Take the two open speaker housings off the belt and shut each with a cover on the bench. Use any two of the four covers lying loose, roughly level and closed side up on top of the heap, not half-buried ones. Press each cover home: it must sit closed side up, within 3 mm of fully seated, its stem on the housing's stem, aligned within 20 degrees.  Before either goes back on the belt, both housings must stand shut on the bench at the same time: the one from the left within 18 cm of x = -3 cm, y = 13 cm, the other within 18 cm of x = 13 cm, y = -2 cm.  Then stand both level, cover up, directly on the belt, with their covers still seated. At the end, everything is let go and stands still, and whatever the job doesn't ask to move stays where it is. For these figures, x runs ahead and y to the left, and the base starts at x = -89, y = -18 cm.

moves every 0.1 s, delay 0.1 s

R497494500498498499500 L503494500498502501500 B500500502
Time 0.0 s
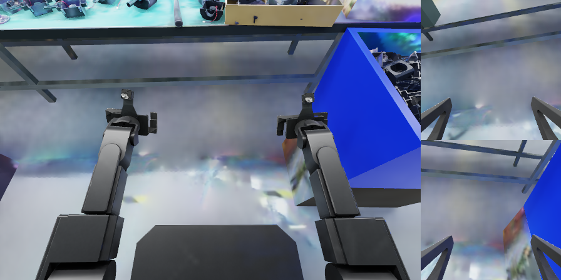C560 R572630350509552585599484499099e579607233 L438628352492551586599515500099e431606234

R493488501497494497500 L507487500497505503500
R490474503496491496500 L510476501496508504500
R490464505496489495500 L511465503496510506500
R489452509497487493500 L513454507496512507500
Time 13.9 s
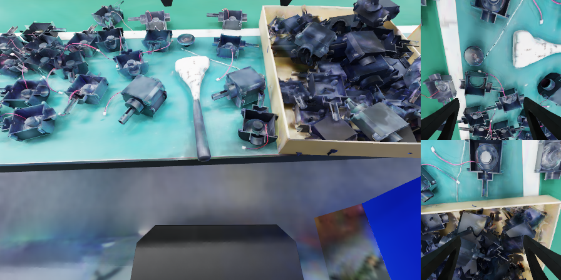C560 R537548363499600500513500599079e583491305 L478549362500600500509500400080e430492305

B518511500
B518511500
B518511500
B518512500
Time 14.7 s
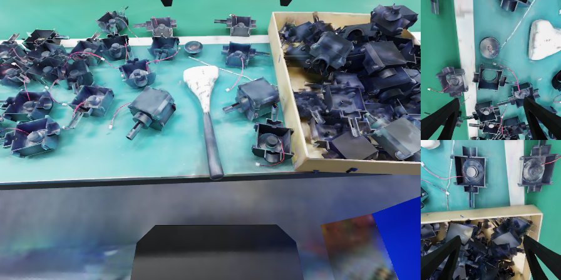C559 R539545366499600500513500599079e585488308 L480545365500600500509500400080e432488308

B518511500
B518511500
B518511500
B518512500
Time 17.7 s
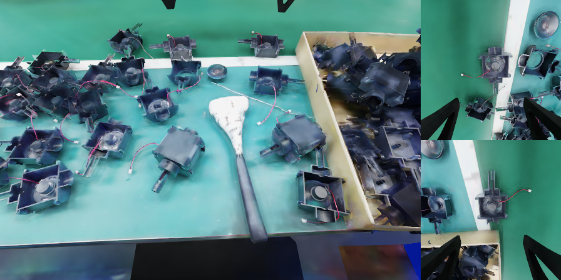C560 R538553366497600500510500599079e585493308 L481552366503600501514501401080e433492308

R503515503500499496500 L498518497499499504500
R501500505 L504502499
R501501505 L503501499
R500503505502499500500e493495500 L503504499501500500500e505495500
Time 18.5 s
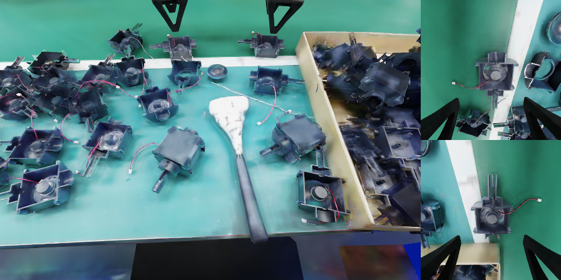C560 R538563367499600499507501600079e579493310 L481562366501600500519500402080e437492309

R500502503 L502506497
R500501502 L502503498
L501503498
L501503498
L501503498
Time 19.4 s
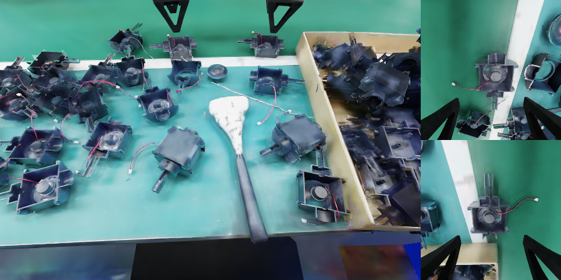C560 R538563368499600500508500600079e579493310 L481562366501600500518500402080e437492309

hold
hold
hold
hold
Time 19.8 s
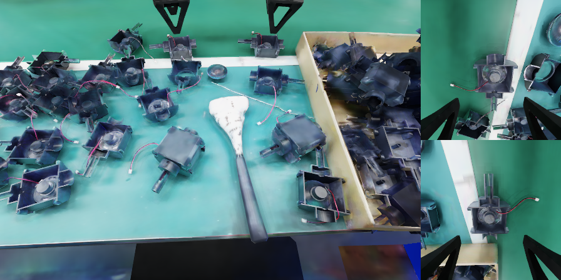C560 R538563368499600500508500600079e579494310 L481563366501600500518500402080e437492309

R500506499 L501504499501500498500
R500512498 L502508498501501496500
R499520495 L501516495501503494500
R500523495 L499519496501502492500
R499517493 L496513495500500494500
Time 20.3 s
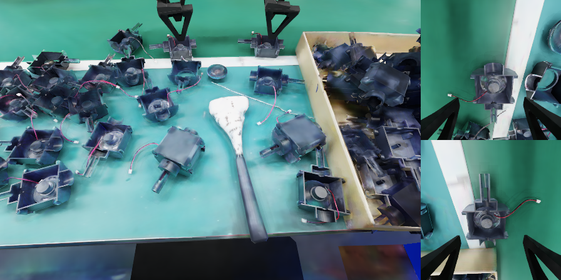C560 R538568368500600502508498600079e579496311 L483568365507600502516501401080e436494309

R500513494 L497510498
R500509496 L499509500e493512501
R500510496 L499511500e494514502
R500509496e505510501 L499509499
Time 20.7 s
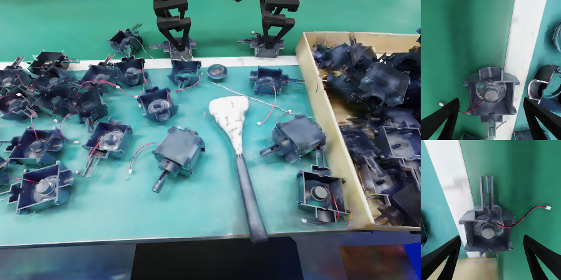C560 R538573368500600501508499600079e579499311 L484573364510599502515500401080e433498309

R500507496e506509501 L496505501
R498505497 L496503502
R502502498 L496503501
R502502498 L496503501
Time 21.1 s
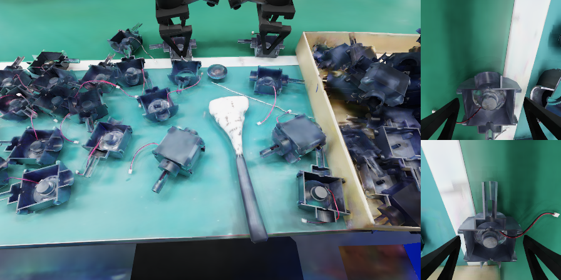C560 R537576367500600500507500600079e580501312 L484576364510600501515500401080e433501310

R502503498 L496502502
R502505497 L496503502
R502505498 L496504502
R502502498 L496502502
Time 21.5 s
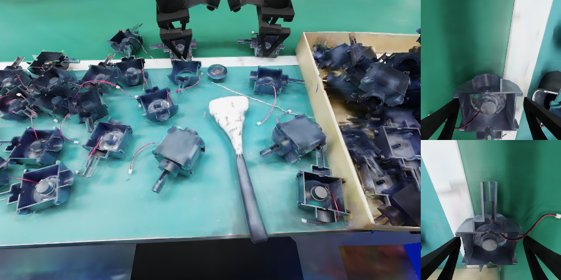C560 R537577367500600501507499600079e580502312 L484578363510600501515500401080e433502310

R502500498 L496500502
R501499498 L496498503
R501499498 L496498503
R501499498 L496498503
R502499498 L496498502
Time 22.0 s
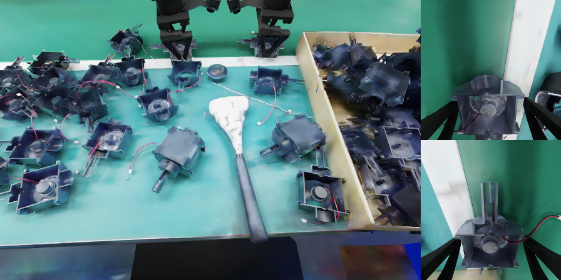C560 R537578367500600500507500600079e580503312 L483579363510600501515500401080e432502310

R502499499 L497498502
L498499501
hold
hold
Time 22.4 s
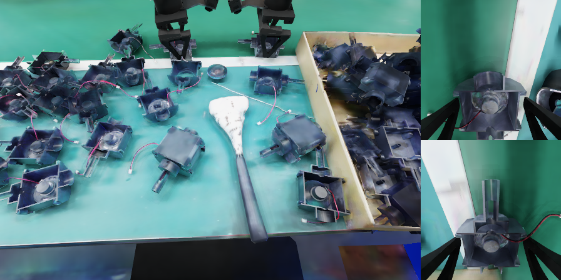C560 R538578367500600500507500600079e580503312 L483578364510599502515500401080e432502310

R500499500500500500460 L500499501500500500460
R500499500500500500460 L500499501500500500460
R500499500500500500460 L501500500500500500460
R500499500500500500460 L501500499500501500460
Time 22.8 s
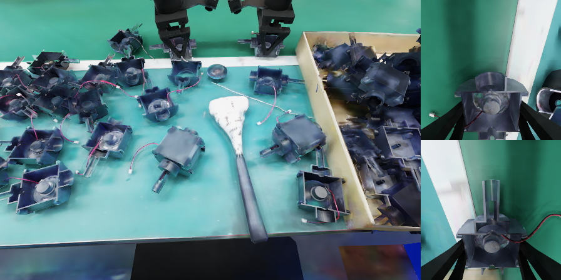C560 R538578367500600500507500600058e580503312 L483578364510599502516500401058e432502310

R500499500500500500460 L501500499500501500460
R500499500500500500460 L500499500500500500460
R500495500 L500496500
R500491500 L500494500
R500485500 L501490501
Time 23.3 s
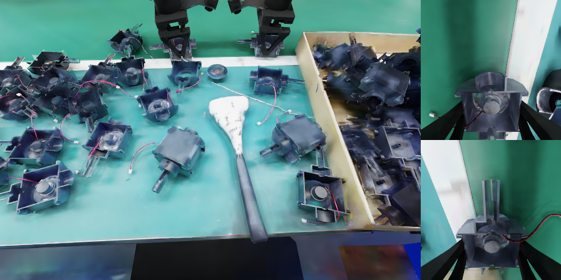C560 R538578367500600500507500600058e580502312 L483578364510599502515500401058e432502310

R499477501 L501487501
R499465503 L501483501
R499458502 L501477502
R500471502 L500478504
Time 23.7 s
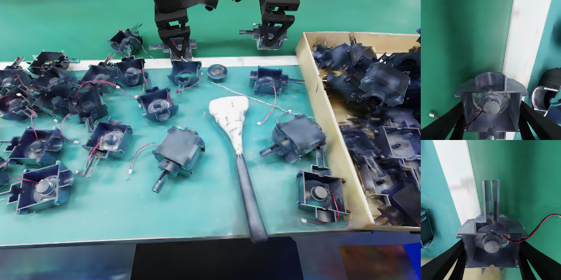C560 R538570366500600499508501600058e581498311 L483577363510599500516498401058e432502310

R498473490 L500474504
R495471476500499500490 L499471502
R492476466500496500490 L498465501
R490486464501496500490e514474485 L498464499
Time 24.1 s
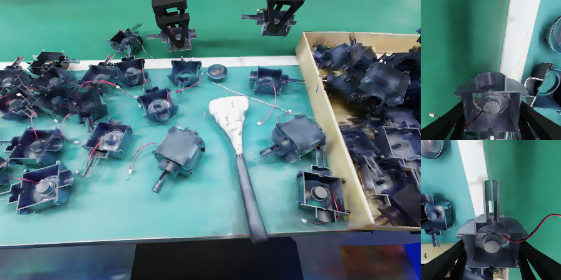C560 R537559361499600500508500600058e585491308 L483570363510599500516498401058e431498309

R490500463499495500490e511483489 L498469497
R493504461499495498490 L497476489501501501490
R492500462500497499490 L495480482
R493499464500496499490 L493483478500501501490
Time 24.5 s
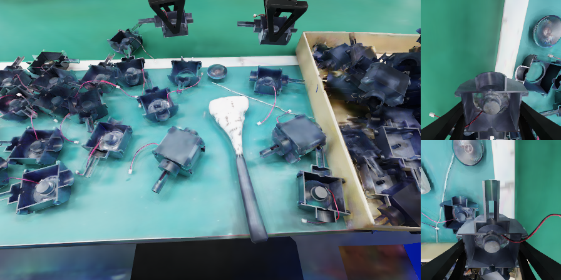C560 R533558348499600500506500600058e590485303 L481561361510600501517499401058e429493306

R492500464500496499490 L492489476500501502490e485481487
R493501463500496499490 L493493475e485483487
R494500464500496499490 L492495474500502503490
R494500465500496499490 L491497474
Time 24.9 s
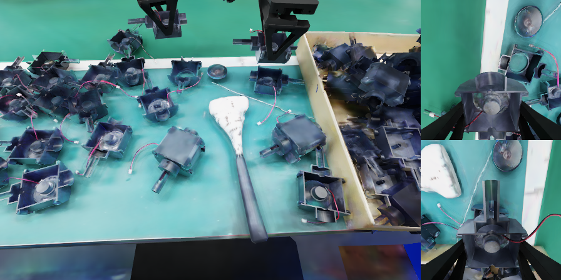C560 R530559334499600499503501600058e594482300 L479558353508600501517499401058e422488302

R493500464500496499490 L491497473500501502490
R493500465501497499490 L491496475
R493499464501497500490e505496496 L491496475500502503490
R493499462500496500490e504497497 L490496475500501503490
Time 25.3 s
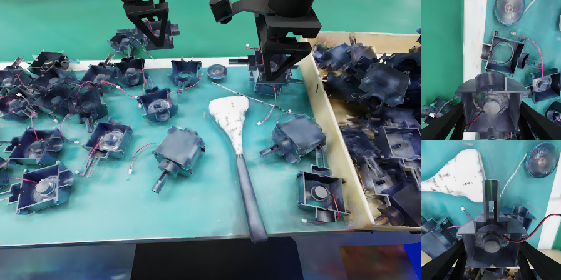C560 R528560321499600500501500600058e595480298 L475559344506600500518499402058e416486298

R493500465500496500490 L492496475
R492501464500496500490 L491496476501501502490
R491499463500496500490 L490497477
R491498464500496499490 L492497478500502502490
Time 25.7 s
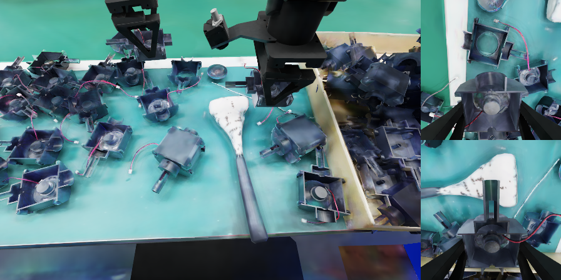C560 R526561309499600500499500600058e596479297 L473559336505600500518499402058e411484294

R491499467500496499490 L493496481500501502490
R491500472500495499490 L495496485
R493499476500496499490 L495496487
R494499481 L495496490501500502490
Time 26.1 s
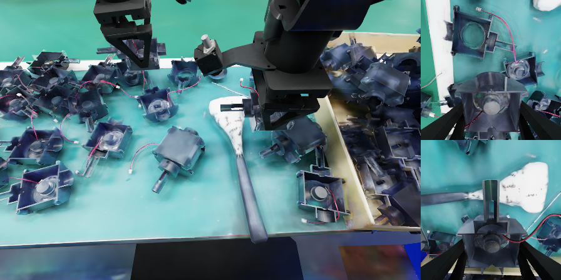C560 R524561298499600500497500600058e594477297 L471559330503600499518498402058e408483291

R495498486500497500490 L496496493
R496499489500497499490 L497495494e495499496
R496499491 L496496494e494500495
R496498490 L497498494
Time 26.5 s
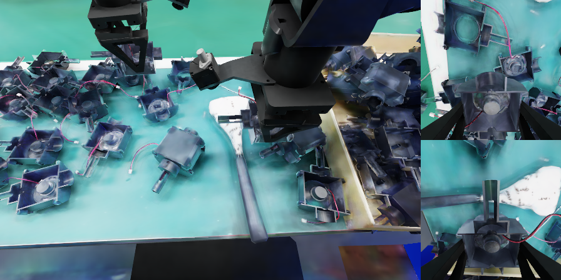C560 R523561293499600500496500600058e592477298 L469559327501600499518499402058e407483290

R496498490 L499497494
R496498491 L499498494
R496499490 L498498494
R497498493 L498497496
